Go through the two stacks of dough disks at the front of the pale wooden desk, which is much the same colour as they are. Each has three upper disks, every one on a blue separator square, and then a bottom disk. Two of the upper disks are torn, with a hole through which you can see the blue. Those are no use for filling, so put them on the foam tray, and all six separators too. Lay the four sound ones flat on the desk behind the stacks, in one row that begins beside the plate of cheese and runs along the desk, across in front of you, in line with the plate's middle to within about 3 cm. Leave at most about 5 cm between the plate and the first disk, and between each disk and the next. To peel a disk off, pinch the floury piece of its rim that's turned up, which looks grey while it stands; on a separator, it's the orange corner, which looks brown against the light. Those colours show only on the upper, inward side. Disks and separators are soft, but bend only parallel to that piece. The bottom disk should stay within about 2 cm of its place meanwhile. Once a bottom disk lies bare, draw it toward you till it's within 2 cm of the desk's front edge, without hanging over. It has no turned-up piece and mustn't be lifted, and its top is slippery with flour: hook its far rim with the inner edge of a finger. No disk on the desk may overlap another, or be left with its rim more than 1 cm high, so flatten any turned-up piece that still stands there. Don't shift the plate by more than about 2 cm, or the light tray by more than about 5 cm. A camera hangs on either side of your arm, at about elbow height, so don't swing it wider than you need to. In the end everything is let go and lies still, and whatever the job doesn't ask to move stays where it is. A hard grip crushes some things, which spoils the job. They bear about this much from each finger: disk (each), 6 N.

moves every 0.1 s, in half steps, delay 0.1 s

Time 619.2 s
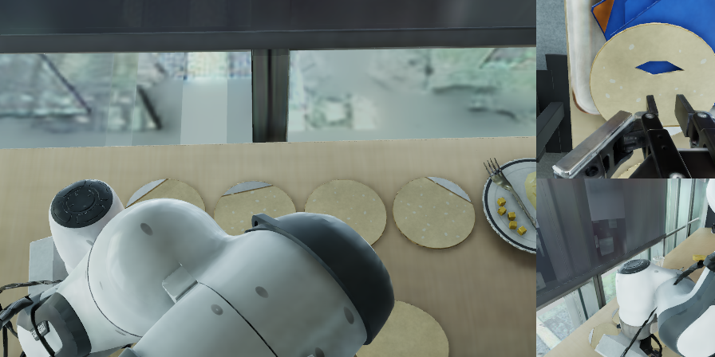C557 R448791371500600500488500599024e496641306

R498506503
hold
hold
R501496498
R501496498
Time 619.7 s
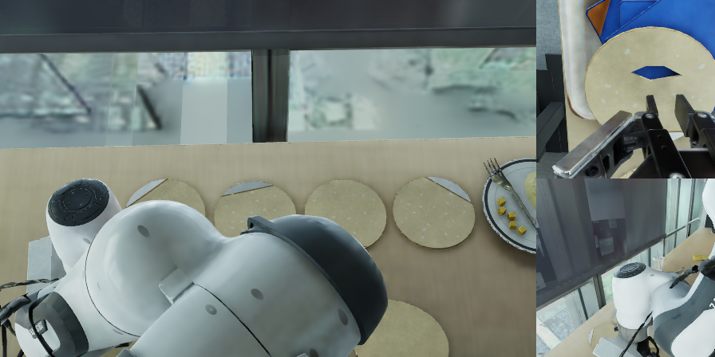C557 R447793372501600500488500599024e495643307

R502496497
R502496497
R502496497
R502496497
R502496497
R502496497
R502496497
R502496497
R502496497
R502496497
R502496497
R501496498
R501498498
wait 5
R497506500
R497512500
R497516500
R497516500
R496516502
R496514502
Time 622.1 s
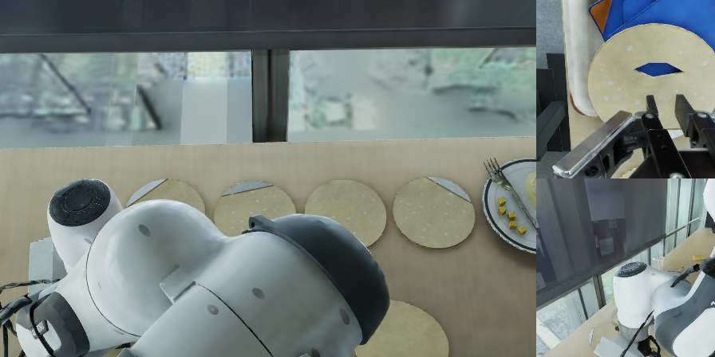C557 R448792372501600500488501599024e495643307

R495514503
R495514503
R495514503
R495514503
R493512505
R492508507
R491506508
R492502507
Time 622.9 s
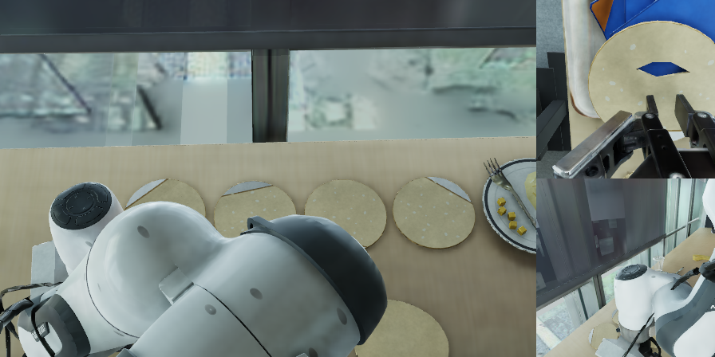C557 R448794371501600499488501599024e495644307

R493502505
R496500502
hold
hold
hold
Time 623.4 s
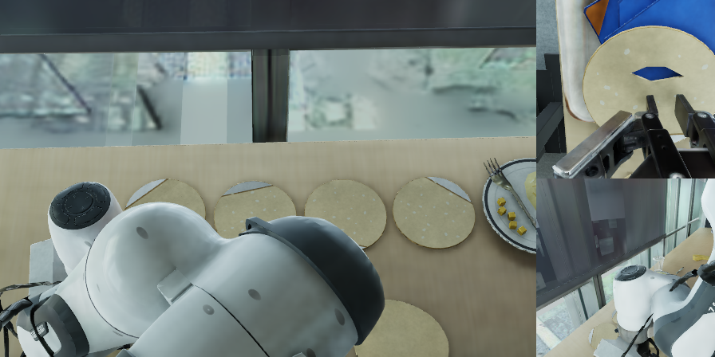C557 R447794372501600500488500599024e495645307

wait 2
R501502498
R501506498
R501508498
R500512500
R500512500
R500512503
R500512503
R500508503
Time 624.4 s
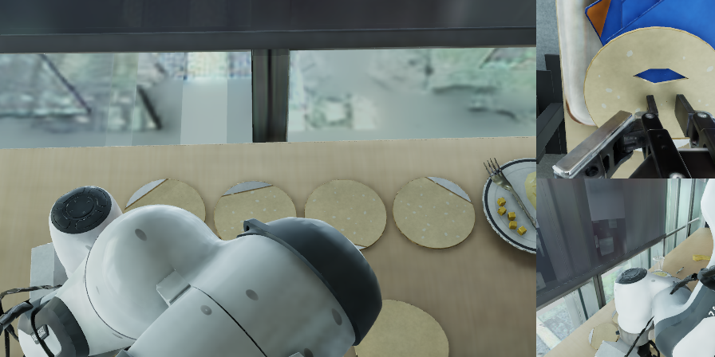C557 R447796372501600500488500599024e494645308

R500508503
R500508503
R500508503
R500508503
R500506503
R500500500
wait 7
R494498501
R490496500
R484494500
R482494501
R480494499
R480498497
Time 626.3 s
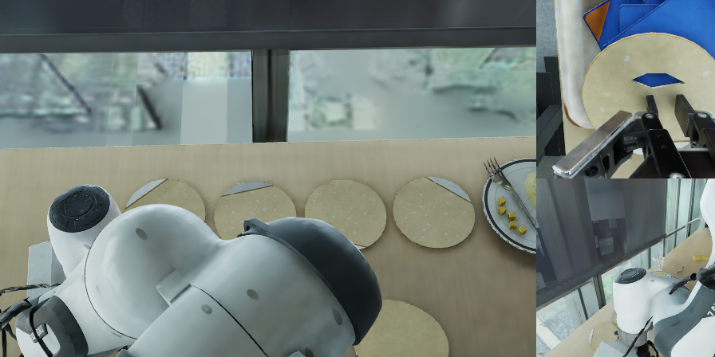C557 R446796372500600500488500599024e494646308

R485498496
R489498494
R492498494
R495498493
R500500500500500500500
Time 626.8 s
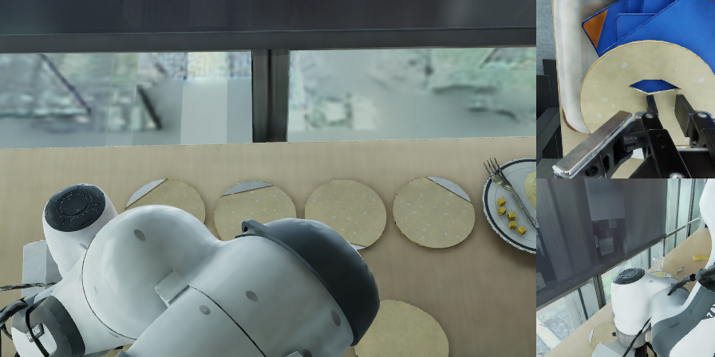C557 R444795373499600501487499599024e494646308

R500500500
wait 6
R512486502
R520472501498502499500
R544470499498504506500
R568470498496504512500
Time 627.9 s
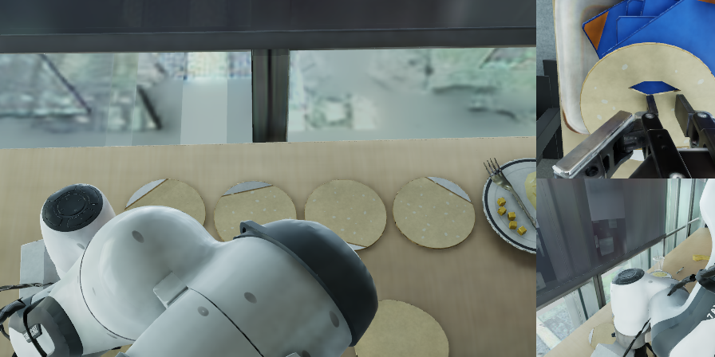C557 R444795373499600500488499599024e495646308

R591472495495504519500
R599470492496502525500
R598470486497502526500
R588468483500500526500
R567466479501498521500
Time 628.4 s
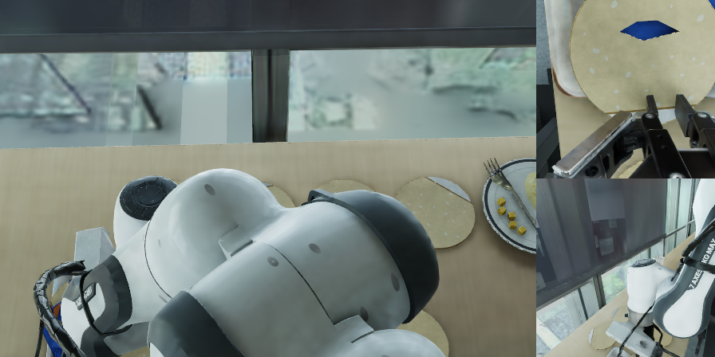C557 R458796375488599498494501600024e505643315

R549476480502496514500
R533486481503496510500
R522490482502494507500
R512496484503494505500
R509500489503494505500
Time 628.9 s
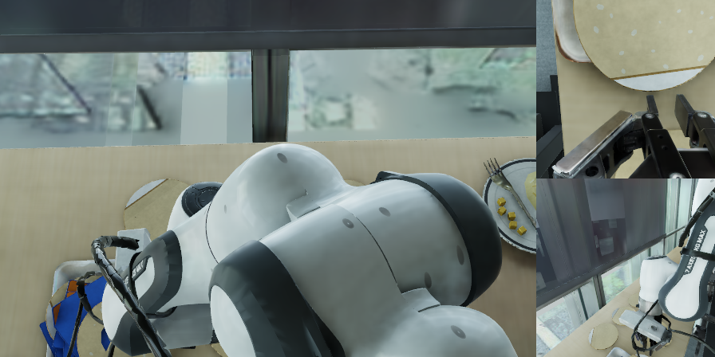C557 R465797373480598497496502600024e515641320

R506504492505494504500
R507504495503494502500
R507506495503494502500
R504506498503494502500
R503502502505494504500
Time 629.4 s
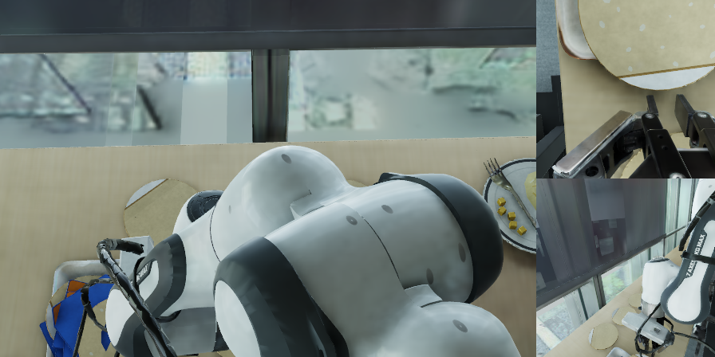C557 R466800372480598497496502600024e515643321

R502498504505494504500
R501492506505494504500
R501490506503494502500
R501488506503496502500
R502490504
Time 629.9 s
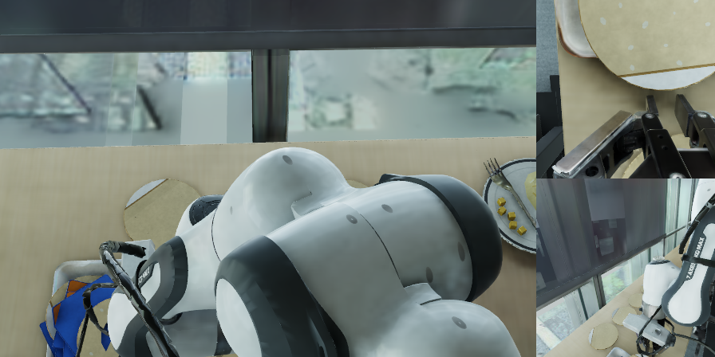C557 R466801371479598497495502600024e516644321

R502490501
R503492500
R502494497
R502494497
R501494496
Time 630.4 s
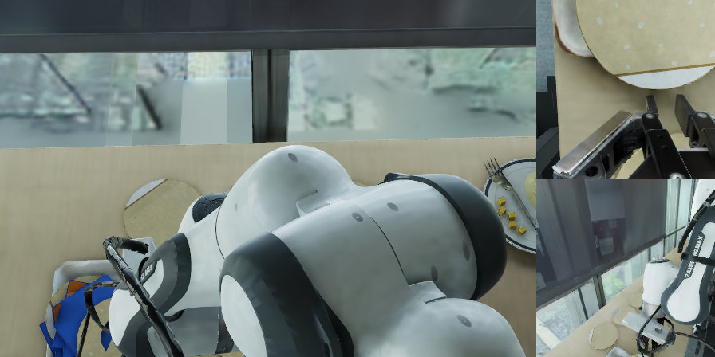C557 R466800372478598498494501600024e516643322

R502494497
R504494495
R504496495
R504498495
R502500497
hold
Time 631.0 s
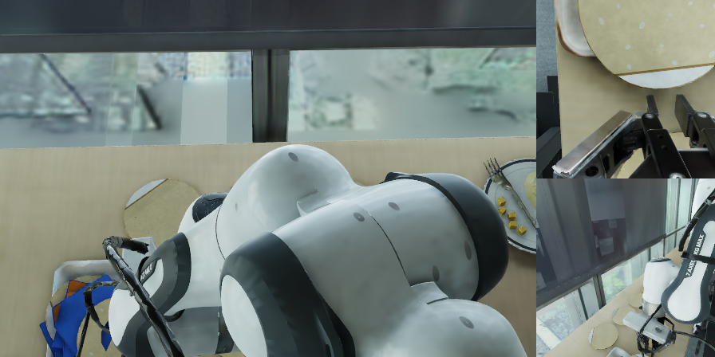C557 R466800372478598498494501600024e517643321

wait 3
R494500501
R487500500
R487500500
R482500501
R479500501
R480502502
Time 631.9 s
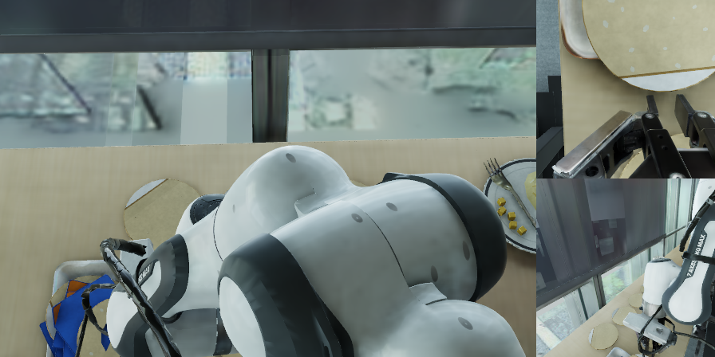C557 R466799371478598498493501600024e516643321

R478502505
R477502507
R478502508
R484504508
R489506507
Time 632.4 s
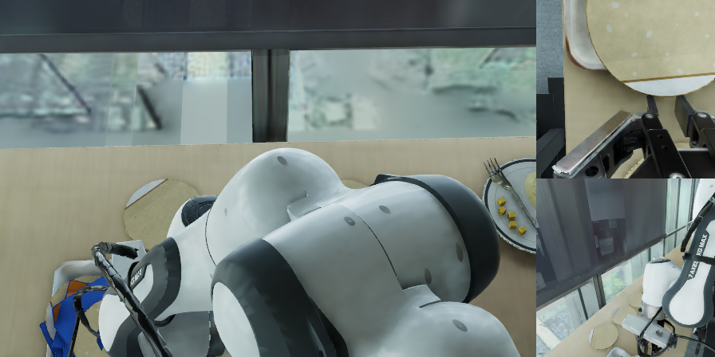C557 R463799371478598498492500600024e515643321

R492506507
R494506508
R494506508
R494506508
R496508505
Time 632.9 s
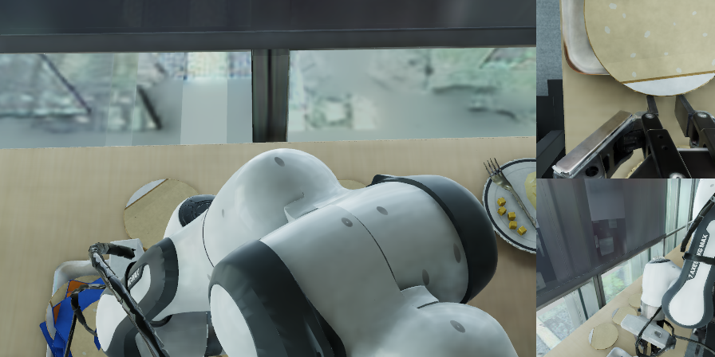C557 R462798371478598498493500600024e514643320

R498508503
R499510502
R502508501
R502506501
hold
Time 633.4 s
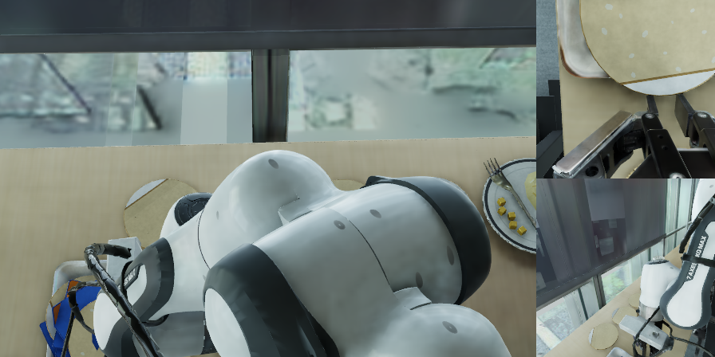C557 R462799372479598498494501600024e513643320

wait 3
R496498499
R488498498
R487498500
R483498499
R480498499
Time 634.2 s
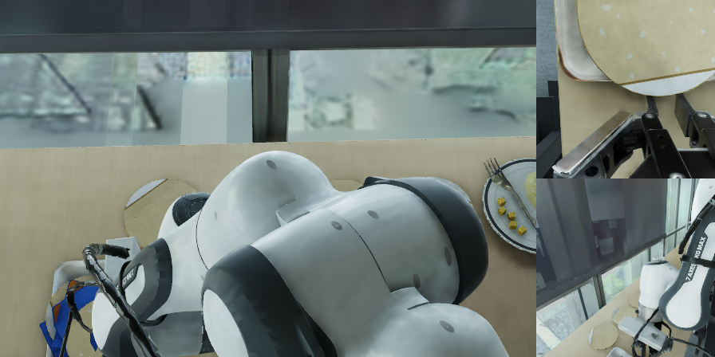C557 R461799372478598498494501600024e513644320

R484500500
R490502500
R497502500
hold
hold
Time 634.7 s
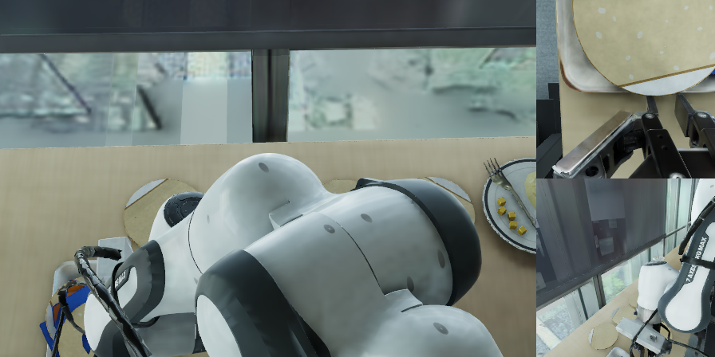C557 R458799372478598498494501600024e512644320

hold
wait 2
R516488502501496498516
R533476503501494496516
R545454510503482487513
R553432517503470480500
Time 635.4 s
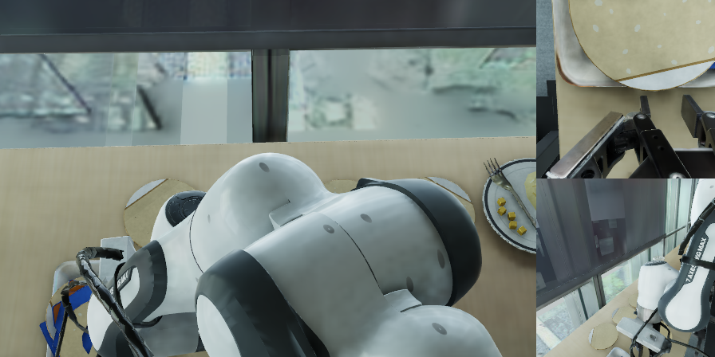C557 R460799373480598498492500600038e512643319

R549426519505460478500
R542428518505454481500
R538448517503450487500
R539466518502446491500
R541482520501444496500
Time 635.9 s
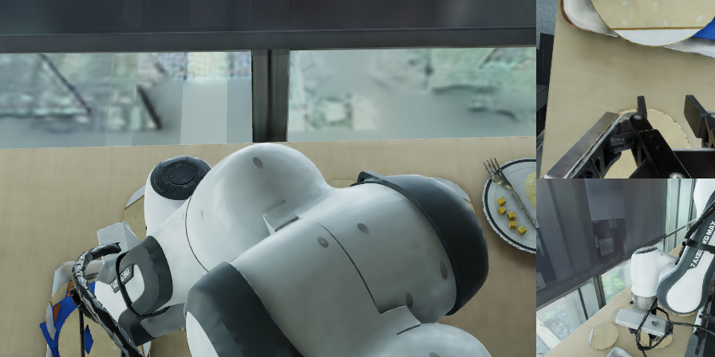C557 R468790378493600498469500595040e511637315

R539490521500442497500
R537494521498442499500
R533496523499442502500
R529498525499442502500
R524502524498442503500
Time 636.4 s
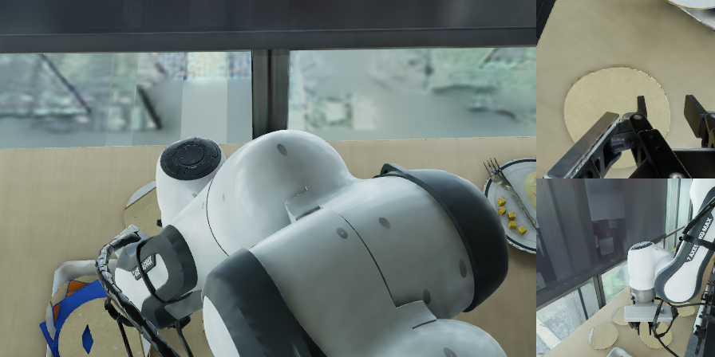C557 R476789383498600497440501580040e514637317

R521504525498442503500
R520506523499442504500
R519508525499442504500
R519508525499442504500
R519506525499442504500
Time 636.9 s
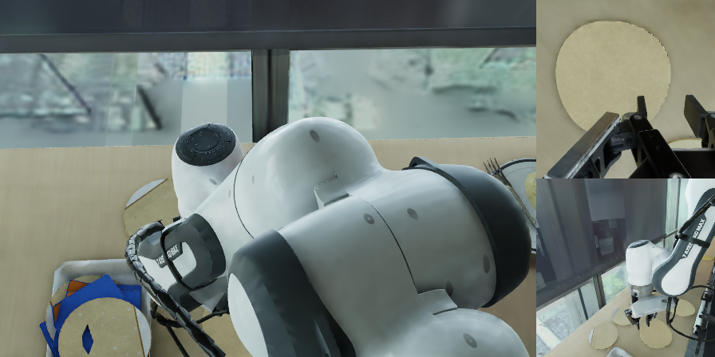C557 R482789388501600498417502556040e519638320

R519506525499442504500
R519504525499442504500
R517504526499442504500
R516504525498446506500
R513504523498450506500
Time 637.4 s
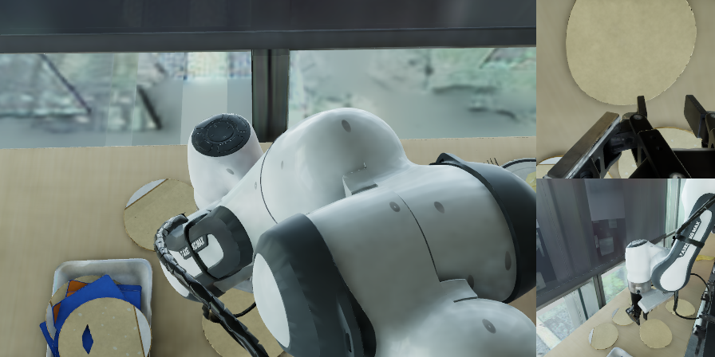C557 R488790394503600499403503526040e523640323

R509504517498456506500
R501502511499468507500
R498502509499472507500
R497502508499472507500
R498500512499470507500
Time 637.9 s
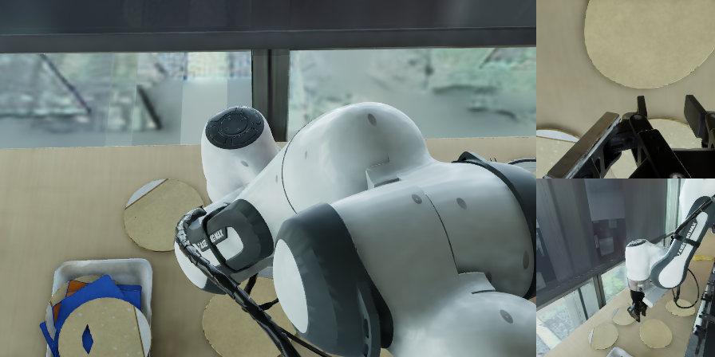C557 R491791397503600500400503506040e527642325

R500502513499468507500
R498500512499474507500
R495500506499482507500
R490500503498488506500
R487500500498490506500
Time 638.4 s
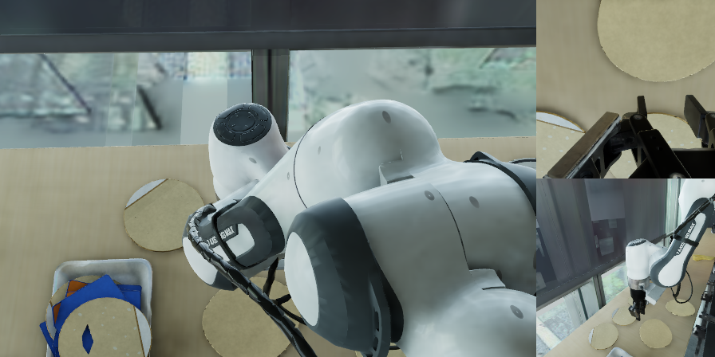C557 R493791399503600500400503495040e529643326

R487498500498490506500
R487498500499492507500
R493498499499494504500
hold
hold
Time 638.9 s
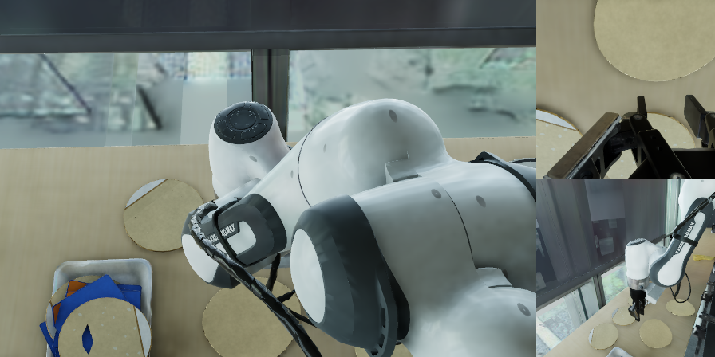C557 R492791399501600500400501491040e530643326

hold
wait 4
R499518504
R498532509
R498540512
R497542513
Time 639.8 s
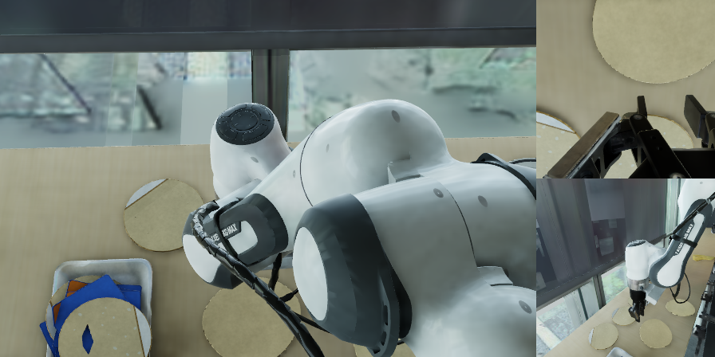C557 R492793398500600499400500491040e530644327

R498536516503498500500
R499530514
R499524514
R500522513
R500522513
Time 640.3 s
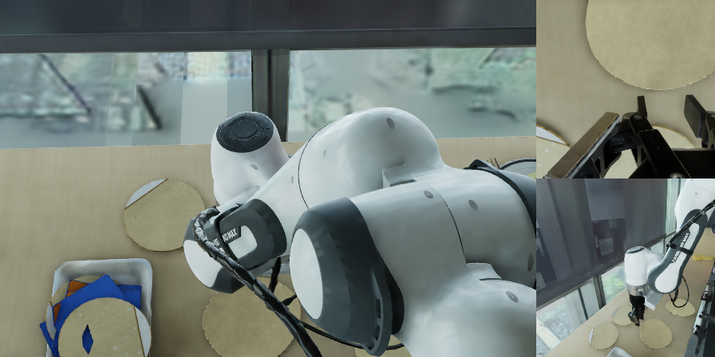C557 R491798399500600498400500490040e530649329

R501522511
R501518511
R501512511
R501508511
R501504511
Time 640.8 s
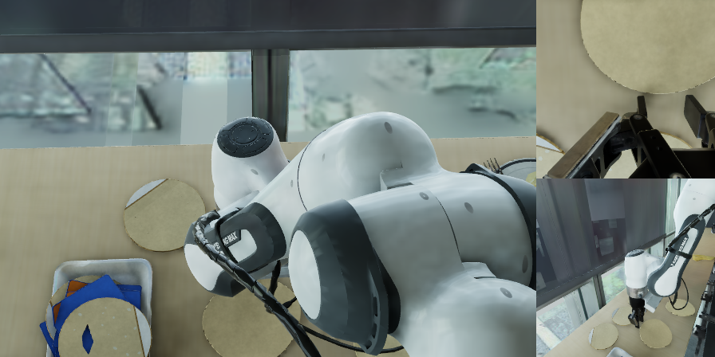C557 R491801399500600498400499490040e530652330

R503502510
R504502508
R502502504
hold
hold
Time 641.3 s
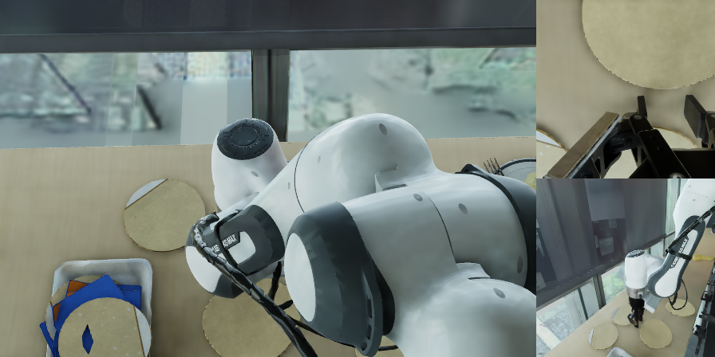C557 R491802400500600500401500490040e529652330

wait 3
R500502500
R500506500
R500508500
R500512500
R500512500
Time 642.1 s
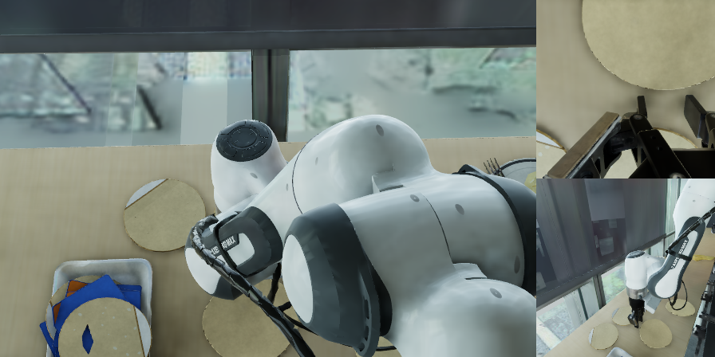C557 R491802400501600500401500489040e528653330

R500510500
R500510500
R499510494
R500510487
R499510482
R500508474
R501506467
R500504462
R500500454
R500498449
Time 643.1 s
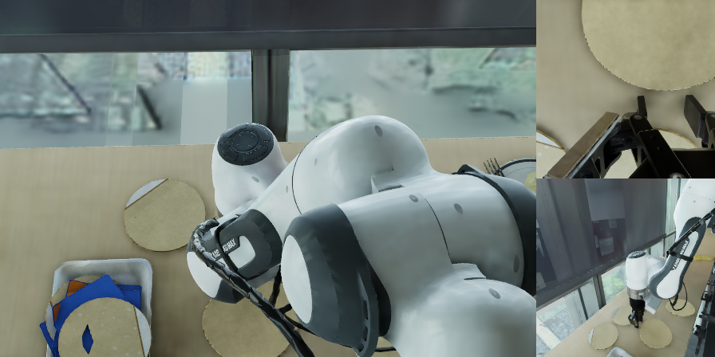C557 R491802400500600501401500489040e528652330

R500498442
R503498438
R504502440496504499500
R506498438496504499500
R506496438494504498500
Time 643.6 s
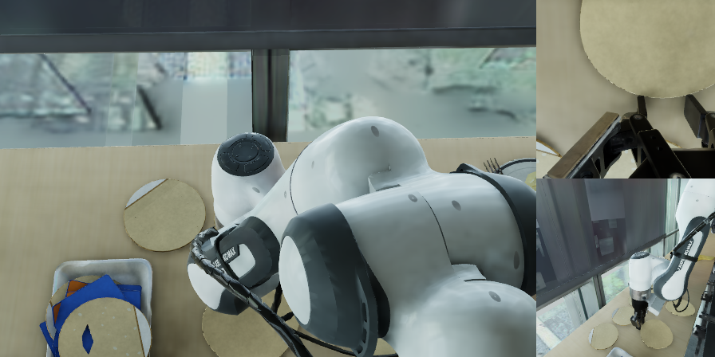C557 R491802397499600502401499488040e528651329

R507496437494504498500
R507496437494504498500
R509492438495506496500
R508490445495506496500
R510490446495504496500
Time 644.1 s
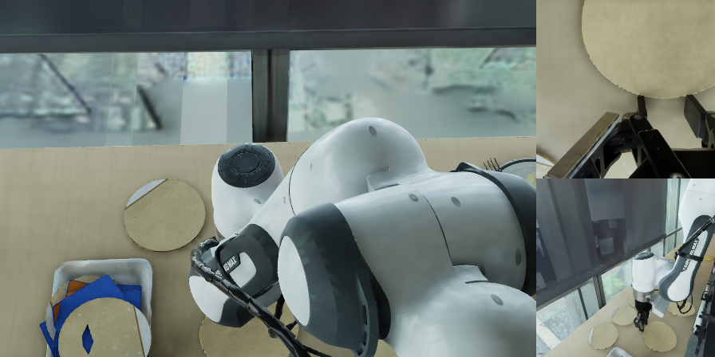C557 R491802393499600502401499488040e528649328

R508488448495504496500
R509488453497504498500
R510488459497504498500
R510490465
R511490467497504498500
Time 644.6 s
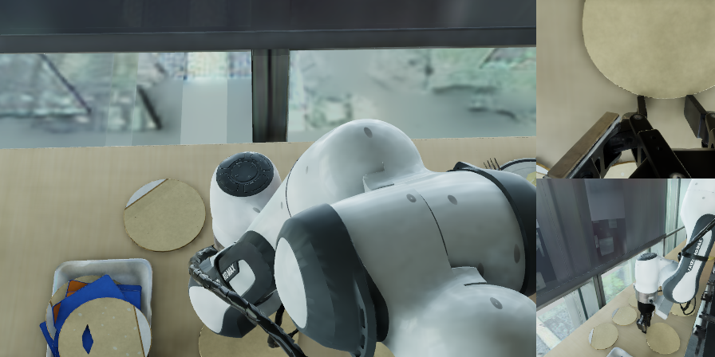C557 R491802390499600501401499488040e527647327

R509490469497504498500
R500500500500500500500
R500500500
R499500504
R499500504
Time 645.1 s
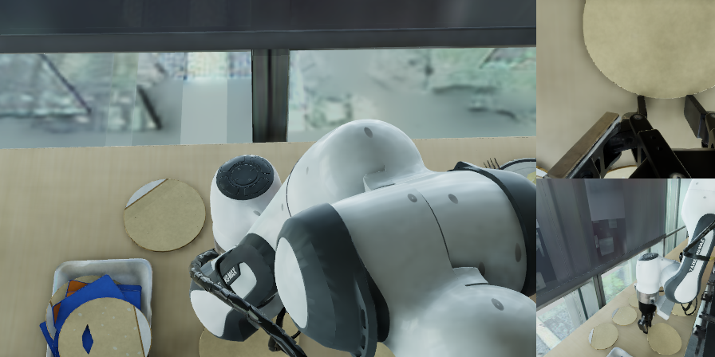C557 R491802388499600501401499488040e527647327

R499500504
R499500504
R499500504
R499500504
R499500504
R499500504
R499500504
R499500504
hold
hold
hold
R496500502
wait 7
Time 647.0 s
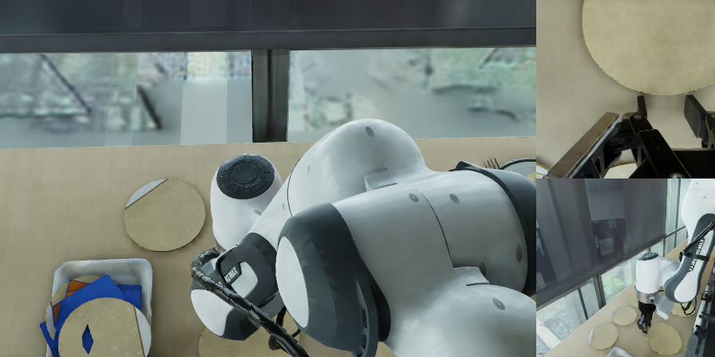C557 R491802389499600501401499488040e527647327

hold
hold
hold
R501500493
R500504487
R502504481
R501504476
R501504476
R501504476
R501502476
R501502476
R500500500
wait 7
R499500494
R500500490
R501498486
R501498480
R501498480
R501498480
R501498480
R501498480
R501498480
R501498480
R501498480
R501498480
R501498476
R501496470
R501496470
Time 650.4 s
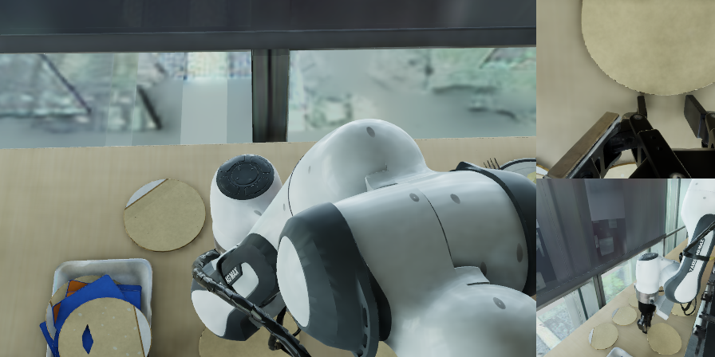C557 R491802389499600502401499488040e527647327

R501496473
R502496478
R502496481
R502496484
R502496488
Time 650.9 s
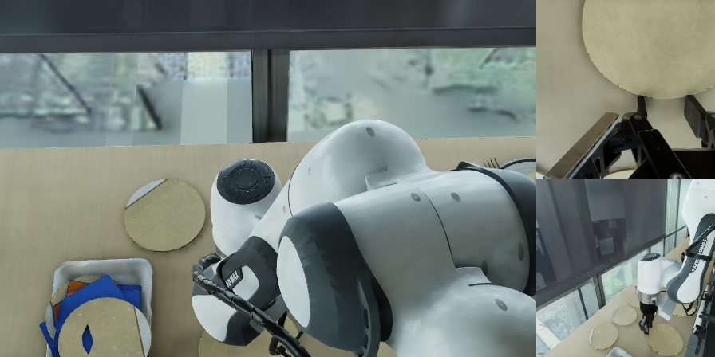C557 R491802387499600501401499487040e527646327

R502496491
R502496497
R503496502
R503496505
R504496508
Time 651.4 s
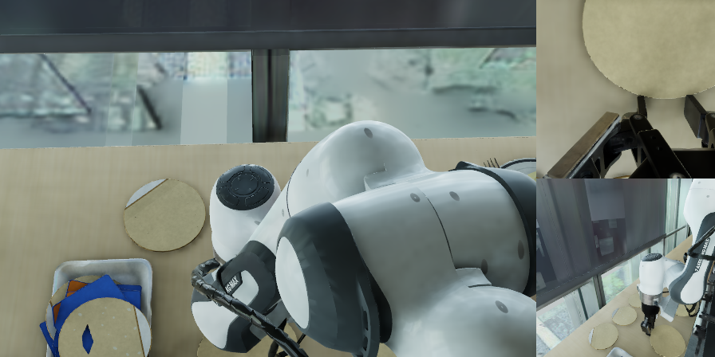C557 R490802384499600500401499488040e527645327

R504496508
R502496507
R499496507
R498496506
R498498503
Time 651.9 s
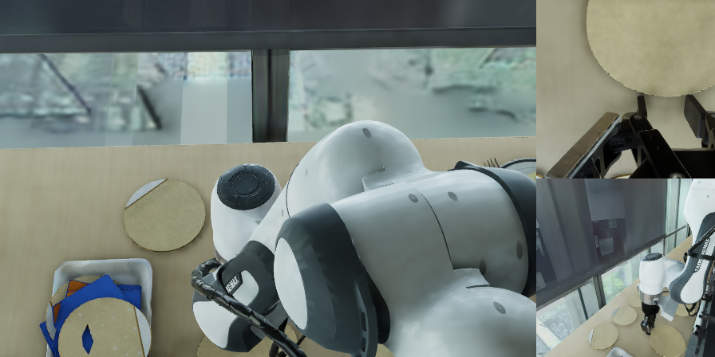C557 R491802385499600501401499488040e527645326

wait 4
R501484506
R500468510
R500436503
R499410492497498498500
R500396464494498498500
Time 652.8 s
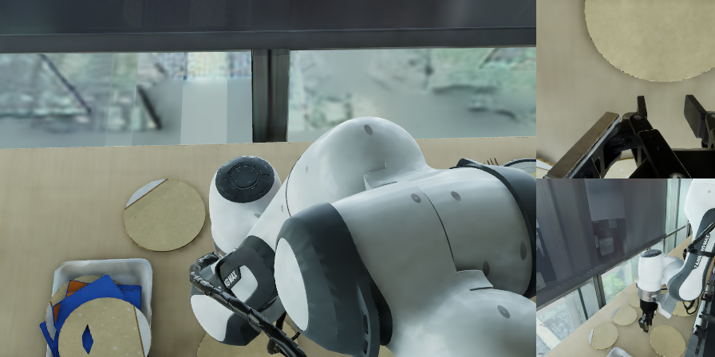C557 R490798388499600503401499488040e527642325

R499390443492498497500
R501410419491498498500
R505434410491498498500
R508454409494498498500
R508472432494500498500
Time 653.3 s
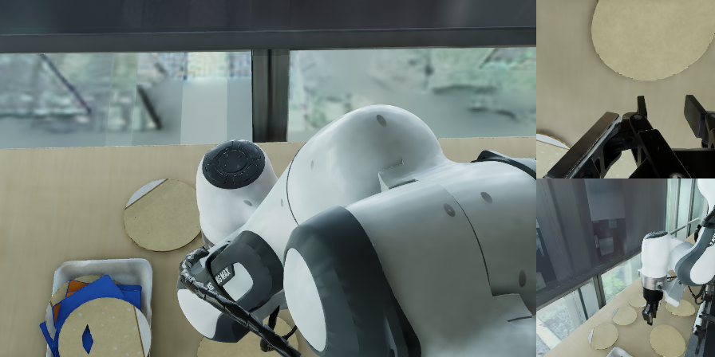C557 R489782380499600502401500487040e528629317

R504480444
R500484454
R497486459
R494486462
R494486469
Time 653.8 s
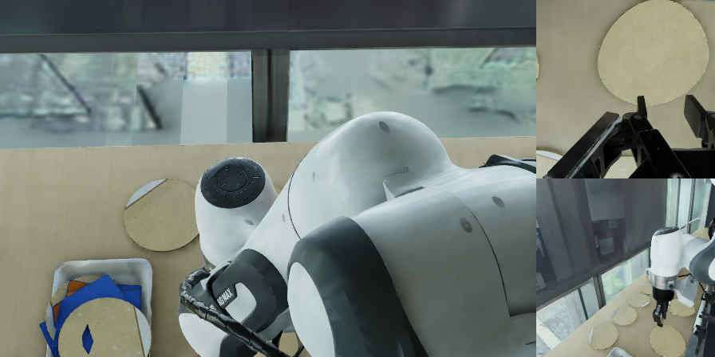C557 R490780371501600500401501488040e529624312

R494486472
R494486475
R494488475
R495488478
R494490485
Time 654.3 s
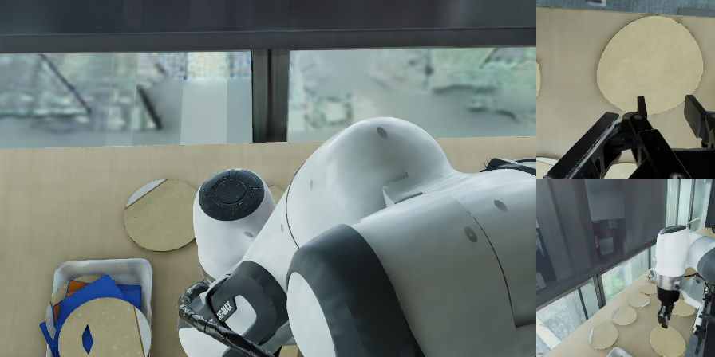C557 R490778366501600499401501488040e528622310

R495492491
R494492495
R494494495
R494494495
R495496496
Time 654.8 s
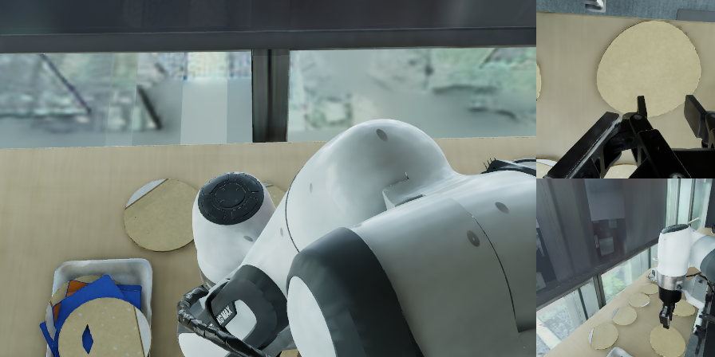C557 R489778365501600500401500488040e528621309

R498496499
hold
hold
hold
hold
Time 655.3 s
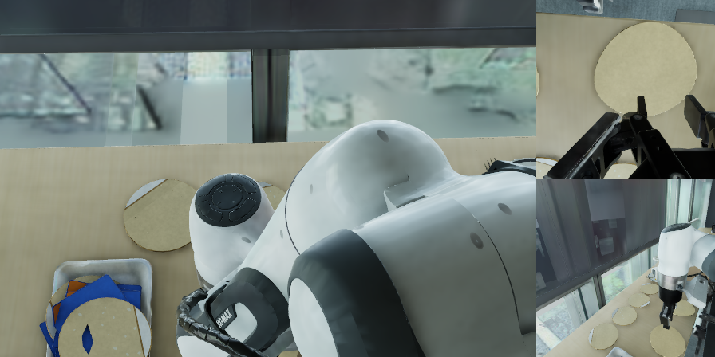C557 R489777365500600500401500487040e529620309

hold
hold
hold
hold
hold
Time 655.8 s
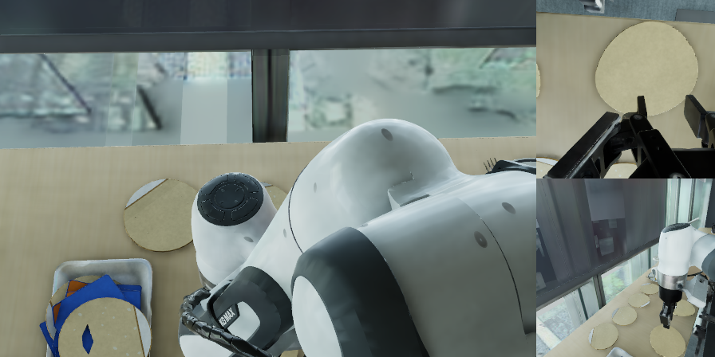C557 R489777365500600500401500487040e529620309

hold
hold
hold
hold
hold
